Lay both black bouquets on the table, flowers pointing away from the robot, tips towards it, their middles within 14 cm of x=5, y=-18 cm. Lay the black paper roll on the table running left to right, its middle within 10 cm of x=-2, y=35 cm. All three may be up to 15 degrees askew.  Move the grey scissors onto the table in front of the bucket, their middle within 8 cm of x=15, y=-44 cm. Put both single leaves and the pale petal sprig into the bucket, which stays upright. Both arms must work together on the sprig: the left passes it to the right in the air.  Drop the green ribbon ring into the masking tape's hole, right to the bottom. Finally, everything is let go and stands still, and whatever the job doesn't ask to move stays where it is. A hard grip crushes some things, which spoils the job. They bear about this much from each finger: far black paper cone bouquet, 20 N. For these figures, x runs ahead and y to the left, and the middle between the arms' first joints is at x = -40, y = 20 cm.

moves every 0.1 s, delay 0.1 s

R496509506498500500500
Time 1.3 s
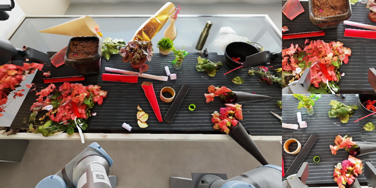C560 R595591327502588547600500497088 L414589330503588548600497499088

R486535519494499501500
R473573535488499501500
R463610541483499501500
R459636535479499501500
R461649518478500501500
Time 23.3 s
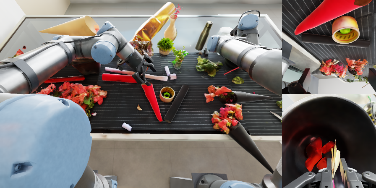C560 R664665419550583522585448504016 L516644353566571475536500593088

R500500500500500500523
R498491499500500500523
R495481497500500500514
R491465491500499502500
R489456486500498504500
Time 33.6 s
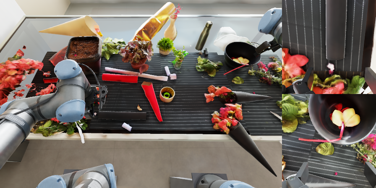C560 R659633385509597521596487523088 L441667322500600499499499400080

L467477502500500500508
L475483501
L487491501
L494495500
hold
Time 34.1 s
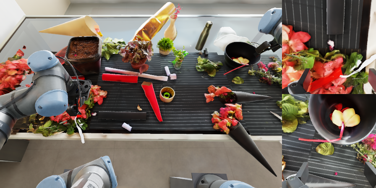C560 R659633385509597521596487523088 L426657322500600499500499400088

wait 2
R501530500499499502500
R502594493496498507500
R501650479493498511500
R500612480494499509500
R498574481496500506500
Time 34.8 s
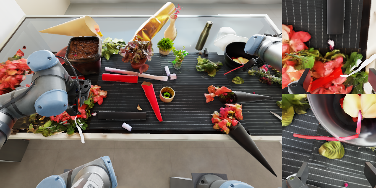C560 R659666381500599516597496525088 L426657322500600500500500400088

R499527493
R500523493
hold
hold
hold
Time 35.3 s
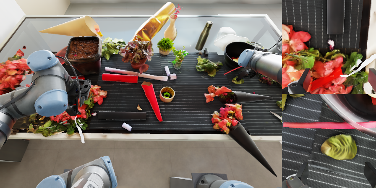C560 R659679378496599513597500525088 L426657322500600500499500400088

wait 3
R500513508501499500500
R501538521502498500500
R501549526503498501500
R500533517
R499510505
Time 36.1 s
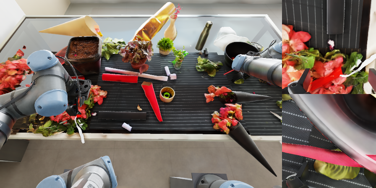C560 R659691384496599516596500527088 L426657322500600500499500400088

hold
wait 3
R500498500
R500499500500500500483
R500499500500500500483
R501499500500500500483
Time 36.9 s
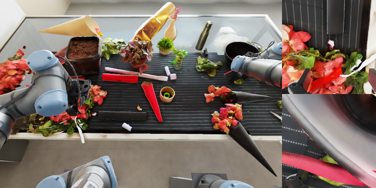C560 R659692385495599516596500527081 L426657322500600500499500400088

R501498500
R504490498
R508482495
R514467491
R518458490
